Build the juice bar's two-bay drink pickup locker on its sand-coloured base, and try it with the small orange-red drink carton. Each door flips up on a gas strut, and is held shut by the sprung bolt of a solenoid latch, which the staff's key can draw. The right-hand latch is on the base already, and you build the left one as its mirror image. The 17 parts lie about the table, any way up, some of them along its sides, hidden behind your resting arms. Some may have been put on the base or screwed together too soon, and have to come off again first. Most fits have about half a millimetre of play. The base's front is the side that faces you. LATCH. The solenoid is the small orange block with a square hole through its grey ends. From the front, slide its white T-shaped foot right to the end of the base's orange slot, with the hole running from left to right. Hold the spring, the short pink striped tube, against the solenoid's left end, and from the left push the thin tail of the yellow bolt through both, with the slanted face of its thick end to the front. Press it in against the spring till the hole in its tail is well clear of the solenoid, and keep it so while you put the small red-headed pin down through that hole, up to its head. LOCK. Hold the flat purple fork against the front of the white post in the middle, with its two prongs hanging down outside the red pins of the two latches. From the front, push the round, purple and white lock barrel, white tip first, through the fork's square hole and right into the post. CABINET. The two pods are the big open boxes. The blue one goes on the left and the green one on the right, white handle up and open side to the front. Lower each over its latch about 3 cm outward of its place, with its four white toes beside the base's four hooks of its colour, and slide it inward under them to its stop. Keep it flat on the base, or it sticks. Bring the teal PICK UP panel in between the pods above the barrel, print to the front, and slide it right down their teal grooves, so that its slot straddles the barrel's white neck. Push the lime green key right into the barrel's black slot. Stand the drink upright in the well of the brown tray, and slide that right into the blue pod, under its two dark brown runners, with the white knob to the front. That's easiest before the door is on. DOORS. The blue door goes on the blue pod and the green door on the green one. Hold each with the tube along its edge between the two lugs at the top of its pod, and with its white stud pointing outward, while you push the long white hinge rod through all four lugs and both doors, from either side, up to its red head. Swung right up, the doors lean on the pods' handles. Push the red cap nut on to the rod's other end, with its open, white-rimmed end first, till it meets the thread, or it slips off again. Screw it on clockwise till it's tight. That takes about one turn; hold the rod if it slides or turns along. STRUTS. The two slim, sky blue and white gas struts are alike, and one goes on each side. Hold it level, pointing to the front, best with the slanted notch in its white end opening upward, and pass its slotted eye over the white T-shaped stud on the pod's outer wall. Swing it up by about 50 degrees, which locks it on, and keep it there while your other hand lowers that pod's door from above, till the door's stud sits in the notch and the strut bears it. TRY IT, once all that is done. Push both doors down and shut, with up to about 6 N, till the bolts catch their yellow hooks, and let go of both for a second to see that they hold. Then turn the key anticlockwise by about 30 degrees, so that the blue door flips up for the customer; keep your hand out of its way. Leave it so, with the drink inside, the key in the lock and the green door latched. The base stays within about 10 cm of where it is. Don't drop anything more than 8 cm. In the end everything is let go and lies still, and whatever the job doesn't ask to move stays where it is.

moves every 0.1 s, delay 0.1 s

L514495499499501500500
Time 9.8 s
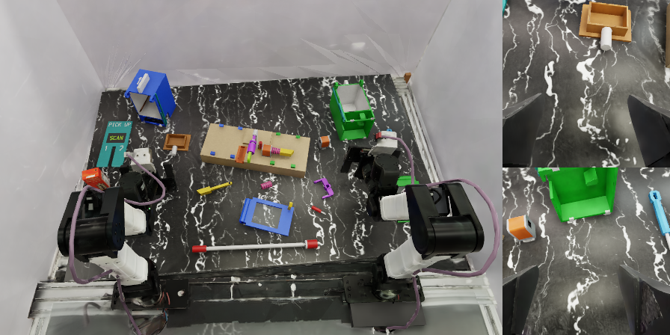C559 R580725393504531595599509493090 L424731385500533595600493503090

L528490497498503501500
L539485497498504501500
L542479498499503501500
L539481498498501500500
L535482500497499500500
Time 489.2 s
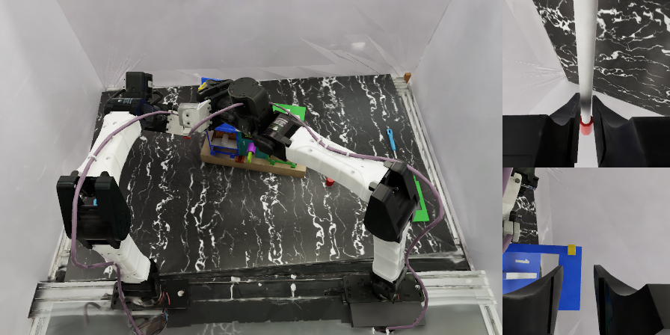C559 R470656397425520563505406535035 L427696409508582557484557420010

L504505496498502497490
L506504497498503497490
L507503499498503497490
L507502498498503497490
L506501497498503497490
L506501497498503497490
L506501497498503497490
L506501497498503497490
L506501497498503497490
L506501497498503497490
L507501497498503497490
L506501497498503497490
L506501497498503497490
L507501497498503497490
L507501497498503497490
L506501497498503497490
L506501497498503497490
L506501497498503497490
R508503498495499505500 L506501497498503497490
R515506496491498509500 L507501497498503497490
R523508493487497514500 L506501497498503497490
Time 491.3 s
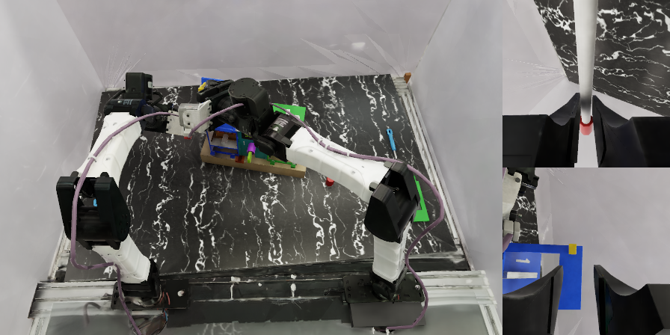C559 R470657396424520562505407536035 L427696409508581558484558420010

R527505492484496519500 L506501497498503497490
R528504493482496522500 L506501497498503497490
R526505491481495524500 L506501497498503497490
R523506490480494524515 L506501497498503497490
R522508488480493524515 L506501497498503497490
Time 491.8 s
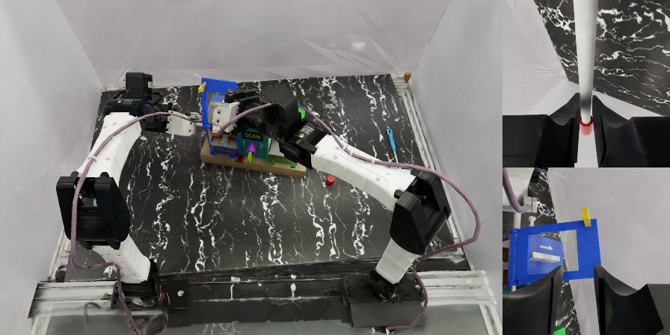C559 R482661393420517557520417552037 L427696409508581558484558420010

R522508489480492524511 L506501497498503497490
R523508488480492524500 L506501497498503497490
R522507488480492524500 L506501497498503497490
R522507488480492524500 L506501497498503497490
R522506487480492524500 L506501497498503497490
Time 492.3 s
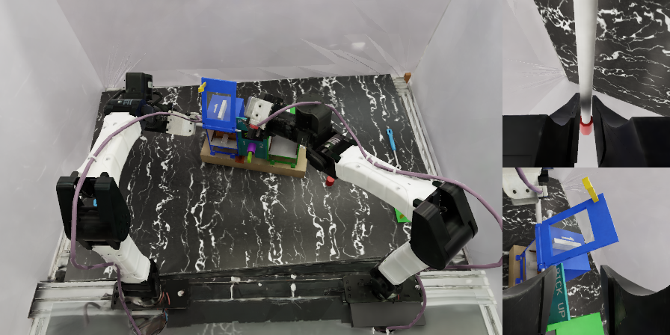C559 R495665388414507550537441572049 L427696409508581558484558420010

R522507487480492523500 L506501497498503497490
R523506487480491523500 L506501497498503497490
R523506487480491523500 L506501497498503497490
R522506488481491522500 L506501497498503497490
R518506488482492519500 L506501497498503497490
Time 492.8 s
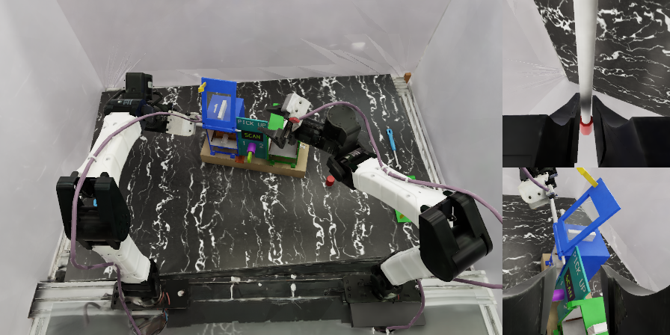C559 R506669385411495545544468584049 L427696409508581558484558420010

R514503489485493517500 L506500497498503497490
R508500492489494512500 L506501497498503497490
R508501494491495510500 L506501497498503497490
R508503497491496508500 L506501497498503497490
R510507498490497507500 L506501497498503497490
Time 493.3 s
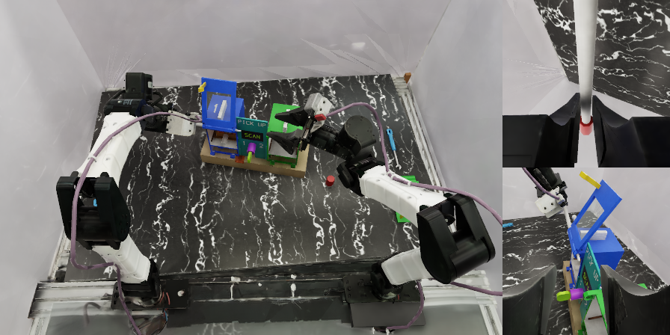C559 R510669381410486541543484589049 L427696409508581558484558420010

R509508498490497507500 L506501497498503497490
R509508498491497506500 L506501497498503497490
R509509499491497506500 L506501497498503497490
R508509500491498505500 L506501497498503497490
R505508501492499504500 L506501497498503497490
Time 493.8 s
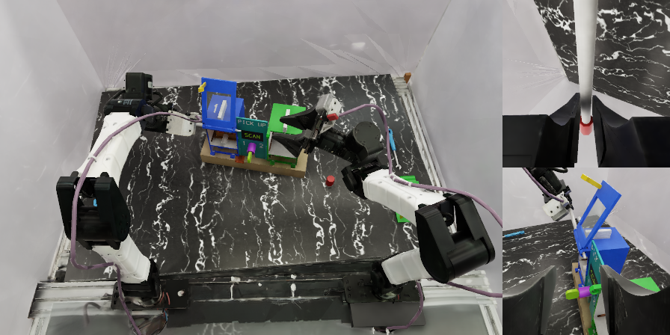C559 R514669380410482540541493591049 L427696409508581558484558420010

R503509502493499502500 L506500497498503497490
R502509503494499501500 L506501497498503497490
R502509504495500500500 L506501497498503497490
R502510505495500500500 L506501497498503497490
R502511505495500499500 L506501497498503497490
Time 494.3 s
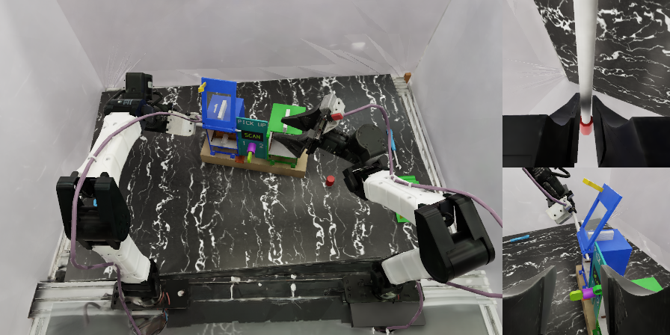C559 R514669379410480539540495591049 L427696409508581558484558420010

R502511505495500499500 L506501497498503497490
R501511505495500499500 L506501497498503497490
R499510504496500499500 L506500497498503497490
R499509503497500499500 L506501497498503497490
R499505501 L506501497498503497490
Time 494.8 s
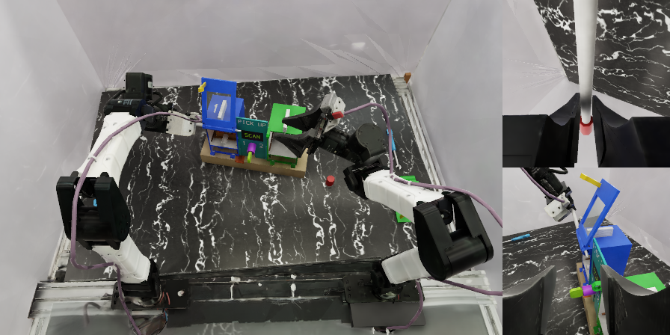C559 R515671380410481539540498591049 L427696409508581558484558420010

R499502500 L506500497498503497490
L506501497498503497490
L506501497498503497490
L506501497498503497490
L506501497498503497490
L506500497498503497490
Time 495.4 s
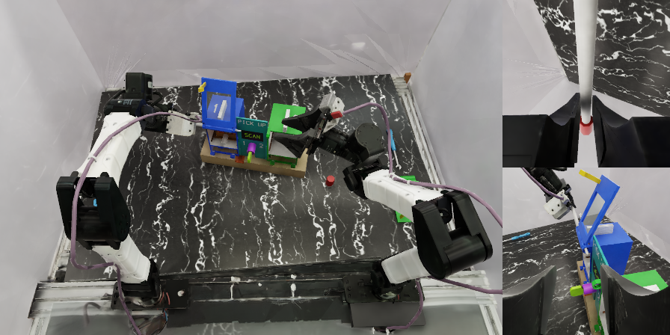C559 R515672380410482540540499591049 L427696409508581558484558420010

L506501497498503497490
L506501497498503497490
L506501497498503497490
L506500496498503497490
L506499496498503497490
L507498496498503497490
L507498495498503497490
L507497495498503497490
L507496495498503497490
L507495495498503497490
L507495494498503497490
L507495494498503497490
L507495494498503497490
L507495494498503497490
L507495494498503497490
L507495494498503497490
L507495494498503497490
L507495494498503497490
L507495494498503497490
L506495494498503497490
L507495494498503497490
L507495494498503497490
L507495494498503497490
L507495494498503497490
L504495495498502497490
L501495496498502497490
L499494496498502497490
L496494497498502498490
L494494498498501498490
L493494499
L494494499
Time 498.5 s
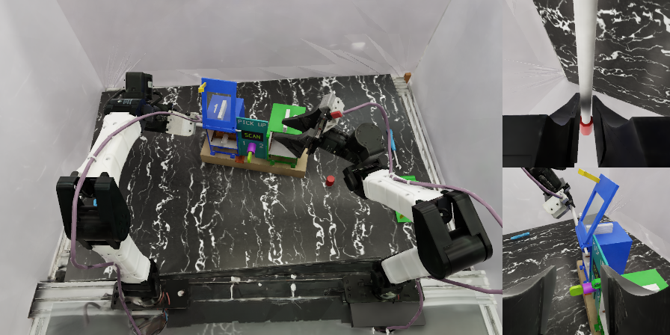C559 R515672380410482540541499591050 L427696408508582557484557420010

L494494499
L494494499
L494494499
L494494499
L494494499
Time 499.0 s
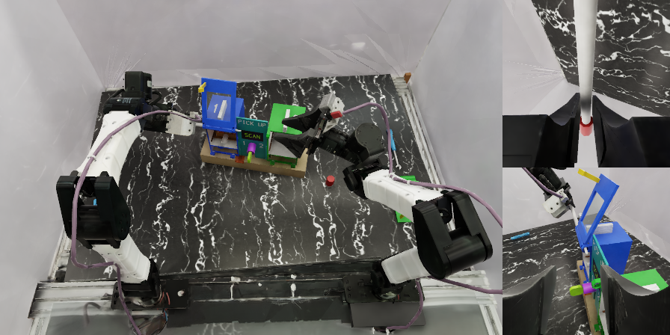C559 R515672380410482540541499591050 L427696408509582556484557419010

L494495499
L494495500
L493495501
L493495501502498502490
L492495502502498503490
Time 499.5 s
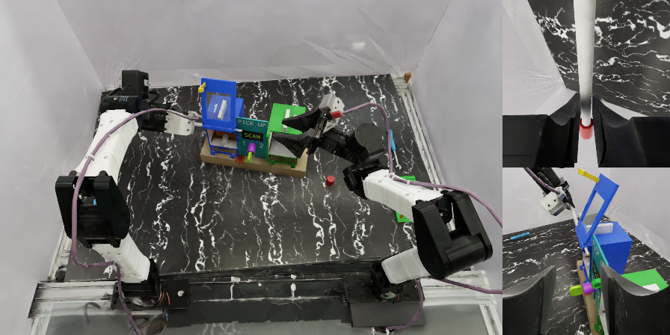C559 R515672380410482540541499591050 L428696408514583554484556419010

L491495502502498503490
L492495502502498503490
L493495502502498503490
L494496502502498503490
L494496501502498503490
L494495502502498503490
L495493502502498503490
L495494502502499503490
L496495502
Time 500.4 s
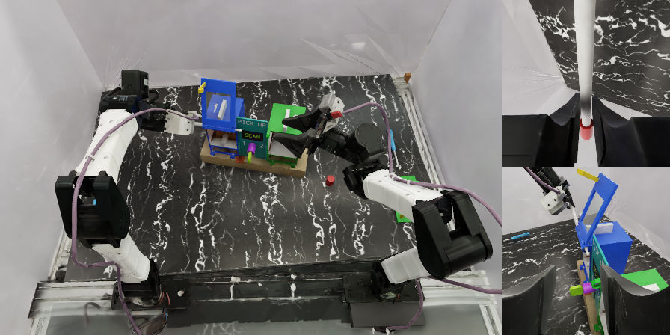C559 R515672380410482540541499591050 L428695408513583555484556419010

L497495502
L497495502
L497495502
L497495502
L497495502
L497496502
L497496502
L497496502
L497496502
L497497502
L498497502
L498497502
L498497502
L498497502
L498497502
L498497502
L498497502
L498497502
L501498501
L504498501
L506499500
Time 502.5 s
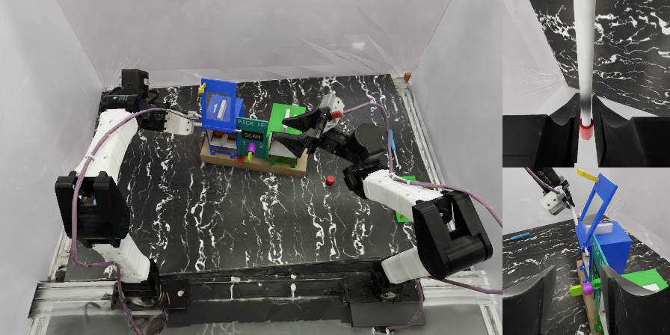C559 R515672380410482540541499591050 L428695408512583555483556419010

L507499500
L508500500501500499490
L509500499
L511500499
L512501499
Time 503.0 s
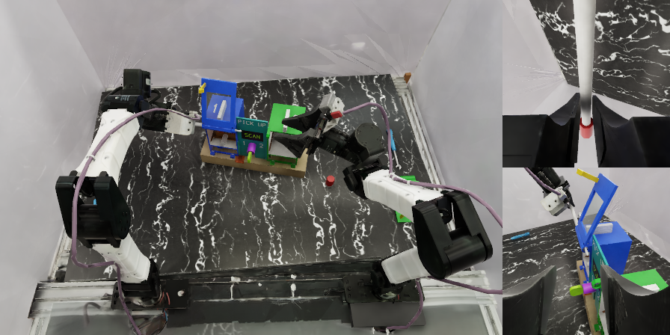C559 R515672380410482540541499591050 L428695408510583555483555419010

L512501499501501497490
L512501499501502496490
L512501499501502496490
L512501499501502496490
L512501499501502496490
L512501499501502496490
L512501499501502496490
